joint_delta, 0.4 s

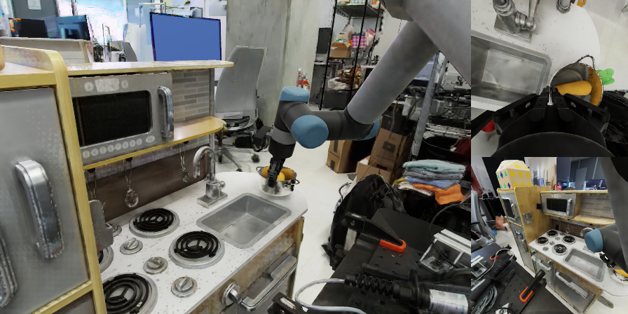R joints -218 -34 86 -154 -86 -56, 678 -335 72, 20 -7 -98, 31 -94 14, 6. Camera 223 390 473, 60 -71 -36, -75 -66 4

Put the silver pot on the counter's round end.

R496516492491503499524
